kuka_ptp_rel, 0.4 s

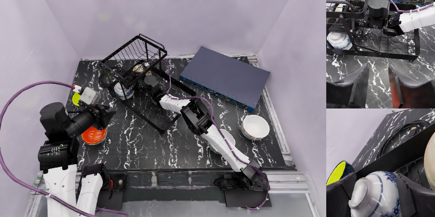R joints 44 165 130 37 -6 44, 515 246 84, 65 76 3, 57 -46 -69, 63. L joints 10 33 49 -38 43 15, 209 232 285, 79 -54 -27, -56 -83 0, 31. Camera -126 25 850, 51 2 -86, 0 -100 -2

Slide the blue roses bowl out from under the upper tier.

R: PTP_REL {A1 -0.74, A2 -5.65, A3 -9.58, A4 1.56, A5 -2.85, A6 1.27}
L: GRIP(30.4)
